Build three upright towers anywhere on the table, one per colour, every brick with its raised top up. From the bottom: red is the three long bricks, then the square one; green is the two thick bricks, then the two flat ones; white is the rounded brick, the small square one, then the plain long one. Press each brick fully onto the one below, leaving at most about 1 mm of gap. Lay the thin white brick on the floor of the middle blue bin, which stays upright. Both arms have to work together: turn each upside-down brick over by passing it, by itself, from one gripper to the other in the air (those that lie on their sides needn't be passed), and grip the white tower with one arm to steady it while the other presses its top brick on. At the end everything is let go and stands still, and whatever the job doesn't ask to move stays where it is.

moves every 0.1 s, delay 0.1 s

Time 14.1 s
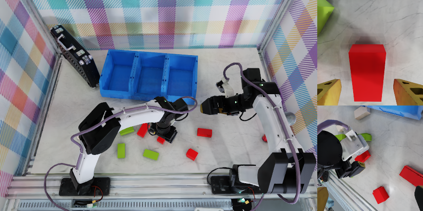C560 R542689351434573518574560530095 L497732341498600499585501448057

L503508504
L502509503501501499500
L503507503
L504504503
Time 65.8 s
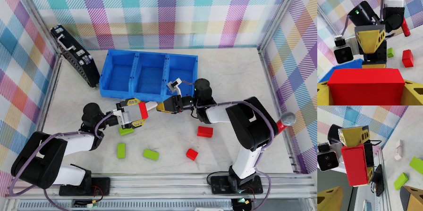C560 R491692356402504482496591542063 L480688352596500527524549416063

R491485493509493505500
R489486494509494505500
R488487494508494505500
R488487495508494505500
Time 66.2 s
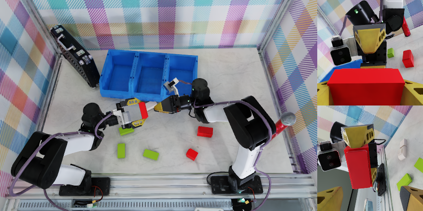C560 R489692354402503478493590542063 L480688352596499527524549416063

R489486497508495505500
R492486498509496505500
R495486499509497505500
R496487499509497505500
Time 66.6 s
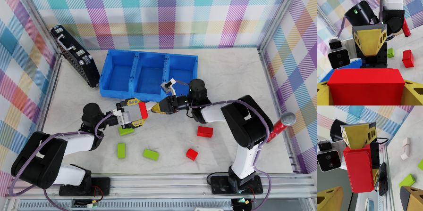C560 R487691354403502476492590542063 L480688352596499527524549416063

R496488499508497505500
R496488499508497504500
R497490499507498504500
R499492498505498503500
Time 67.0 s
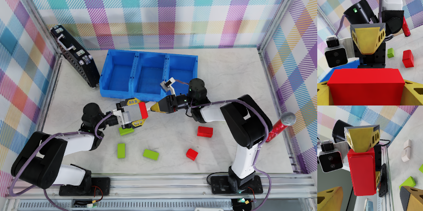C560 R486689354403501475489588546063 L480688352596499527524549416063

R500496498504498502500
R500499499
hold
hold
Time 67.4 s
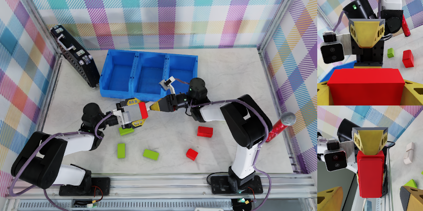C560 R486688354403500474487586549063 L480688352596499527524549416063

hold
hold
hold
hold
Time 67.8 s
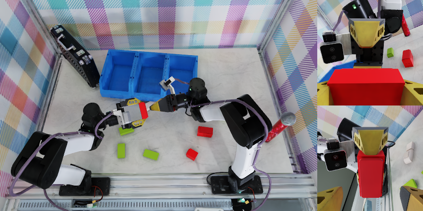C560 R486688353404500473487586548063 L480689352596500527524549416063

R495500498
R489501497
R485501496499501499500
R485501498
R488502502498504499500
R492503505497505498500
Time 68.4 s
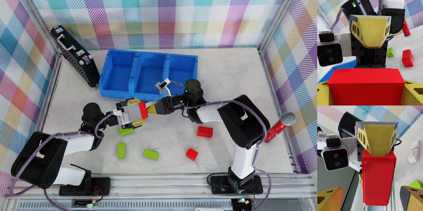C560 R482687350405500470484585550063 L480689352596500527524549416063

R493504506497505498500
R492503505497505498500
R490503504497504498500
R489503504497504498500
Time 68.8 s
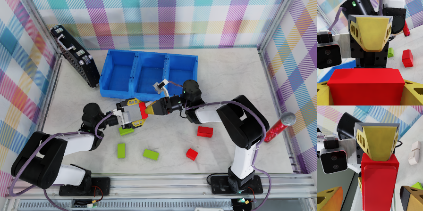C560 R480687350405500470484585550063 L480689352596500527524549416063

R492504505497504498500
R496504506497505498500
R498504507497505498500
R498504507497504498500
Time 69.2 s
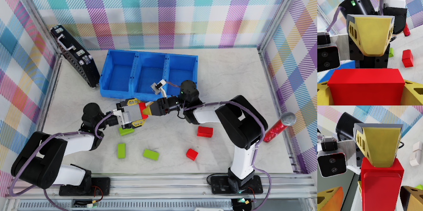C560 R478687349404500470484585550063 L480689352596500527524549416063

R499504506497504498500
R499504506497504498500
R499504505497503498500
R499503503498502498500
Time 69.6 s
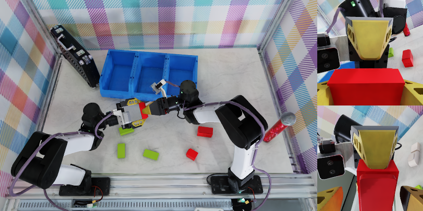C560 R478688350404500472486586549063 L480689352596500527524549416063

R500502502
hold
R500498500
R500497500
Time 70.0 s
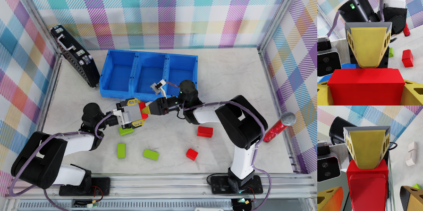C560 R478689351403502474489588547063 L480689352596500527524549416063

R500497500
R500497500
R501497499
R501498499
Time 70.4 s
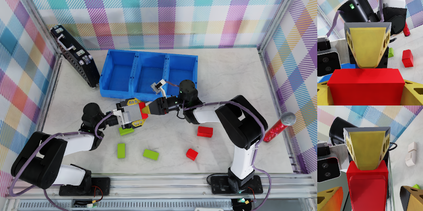C560 R477689351403502474489587547063 L480689352596500527524549416063

R501498499
R501498499
R501498499
R501498499
R501498499
R501498499
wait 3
R500498500500500501460
R500498500500500501460
R500498500500500501460
R500499500500500500470
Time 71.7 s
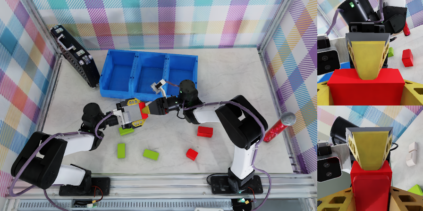C560 R477689351404501473488587548031 L480689352596500527524548416063

R500500500500500500470
R500499500500500500470
L500499500501501500524
L500499500501501500524
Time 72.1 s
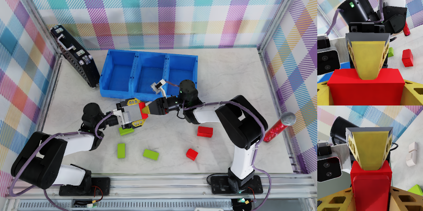C560 R477689351404501473488587548031 L480689352596500527524548416063

L500499499501501500521
hold
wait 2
R508500501500501500490 L493499497
R516501503501502500490 L486500495500500500500
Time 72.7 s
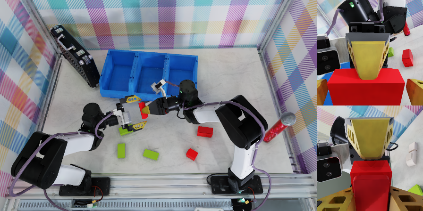C560 R477689351404501473488587548031 L480689352596500527524548416085

R526505502503506498490 L480503494496497501500
R534511501505509495490 L479509491492495502500
R535518497508512492490 L484517492484492504500
R533523496510515489490 L488524495478488505500
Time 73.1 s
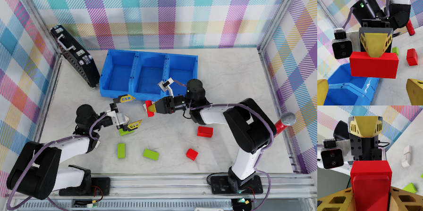C560 R485687352402503480492585553031 L474685351595498531528551418085

R531531496510516484490 L491530499473485505500
R531536498510517481490 L490536504469481506500
R531538499510516478490 L491540505467480506500
R532542497509514476490 L491540505466479506500
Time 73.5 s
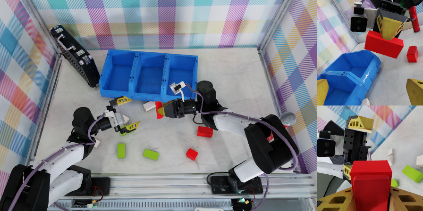C560 R494687351401513497508575565031 L472686350590506542537541416085

R532544496508511473490 L490539505467478506500
R533545494507509471490 L489537505468478506500
R534544493507506470490 L488532506470477506500
R534540493507504470490 L488527506471477506500
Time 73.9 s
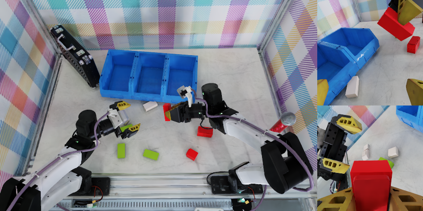C560 R502693350406533512532562572031 L470695350581522554550521416085

R533534494508501470490 L488521506473477505500
R531528495508499470490 L487520506474477505500
R531524495508496470490 L487521505475477505500
R532524493507494470490 L487520504475477505500
